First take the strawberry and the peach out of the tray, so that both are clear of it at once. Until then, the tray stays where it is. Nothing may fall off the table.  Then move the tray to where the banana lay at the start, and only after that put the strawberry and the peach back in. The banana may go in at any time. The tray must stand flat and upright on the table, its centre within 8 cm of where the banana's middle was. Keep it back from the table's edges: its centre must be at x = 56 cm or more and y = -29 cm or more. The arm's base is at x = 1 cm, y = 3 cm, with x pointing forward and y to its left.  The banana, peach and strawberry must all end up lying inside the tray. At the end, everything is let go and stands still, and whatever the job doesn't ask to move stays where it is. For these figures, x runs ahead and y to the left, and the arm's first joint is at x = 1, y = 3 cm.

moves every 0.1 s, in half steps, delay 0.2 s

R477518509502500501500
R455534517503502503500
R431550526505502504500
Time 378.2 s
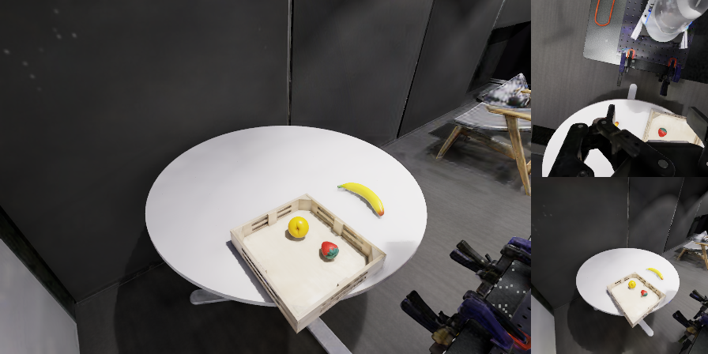C535 R622515351512599491431502428084e669464254

R438544521503504503500
R434548520505504504500
R430550522503506505500
R421554526505506507500
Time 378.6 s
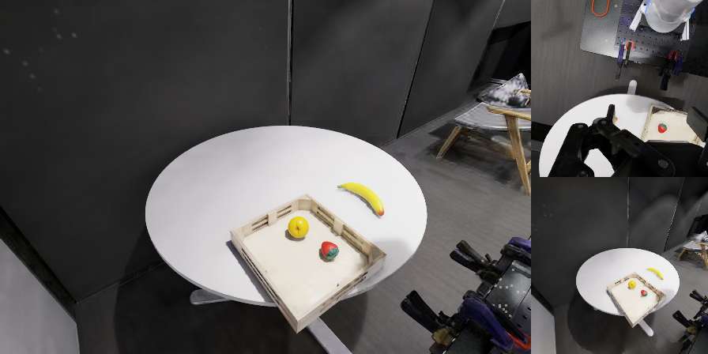C535 R614522354511599492431503428084e667462257

R437542520503506505500
R435546522505504504500
R431548524505506507500
R423554524506506508500
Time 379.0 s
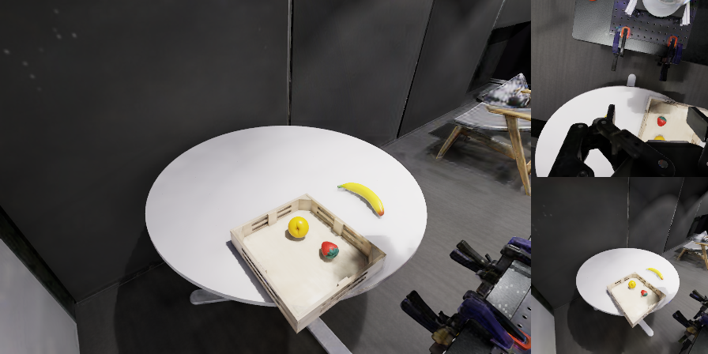C535 R605529357509599494430502429084e664459261

R438544519503506505500
R438548519505504504500
R432550522503506505500
R424556526505506507500
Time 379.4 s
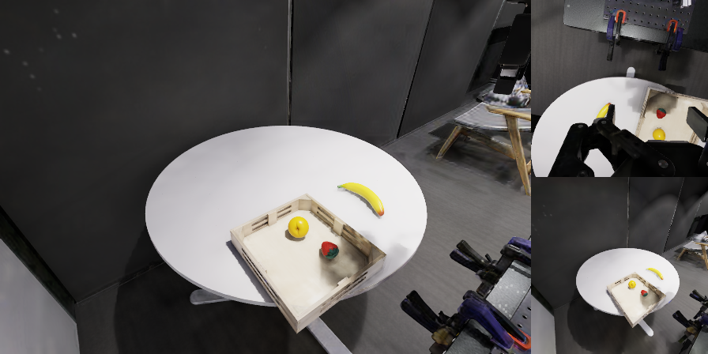C535 R596536361507600496429502430084e661457266

R438546519503504505500
R437548520503504505500
R432552522505506507500
R426558524505506507500
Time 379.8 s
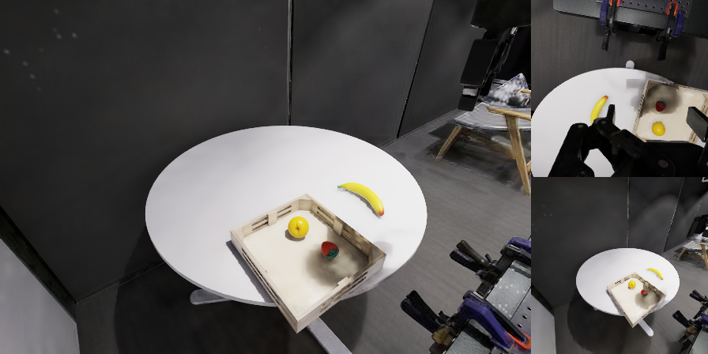C535 R588544364505600498428502430084e657454272

R439548517503506505500
R438550519503506505500
R434554520503506505500
R426558524505506507500
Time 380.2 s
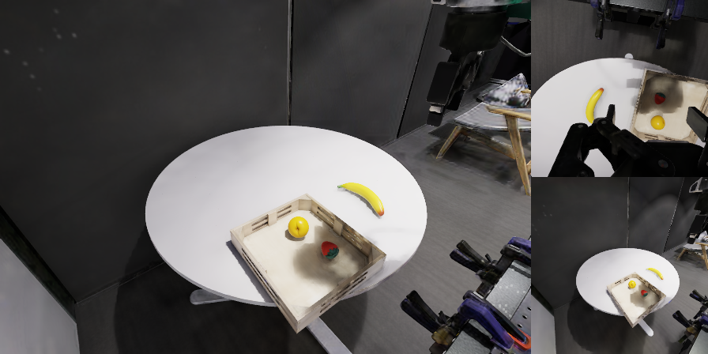C535 R579551367503600500427503432084e651452278

R438548519503504505500
R437550520503506505500
R432552522503506505500
R424558526505506507500
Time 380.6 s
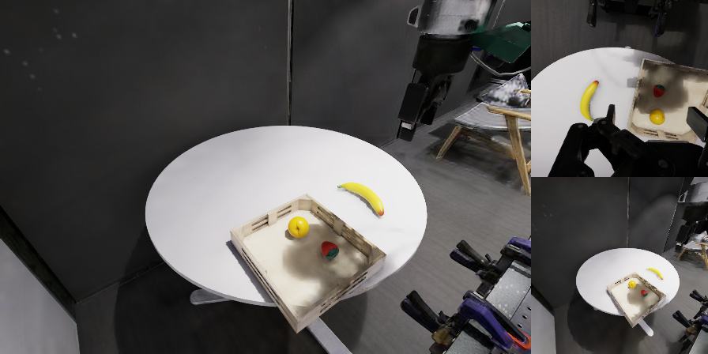C535 R571560370501600503426503433084e645451284

R435544522503504505500
R433548525502506504500
R432552529503506505500
R424560533503506505500
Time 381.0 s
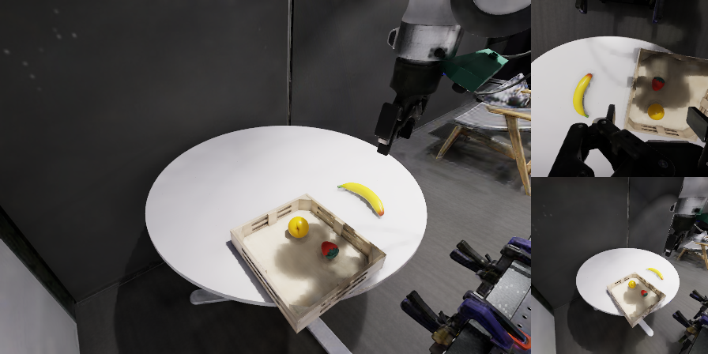C535 R564568372499600505425502434084e639451291

R437548526503504505500
R436554527505504504500
R435556529505504504500
R429562532506504505500
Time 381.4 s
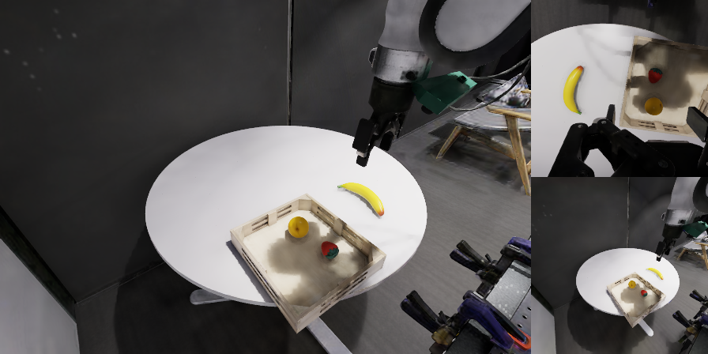C535 R556576375497600506424501435084e632452299

R441550527505504504500
R440556528505504504500
R436560530506504502500
R431568534507504504500
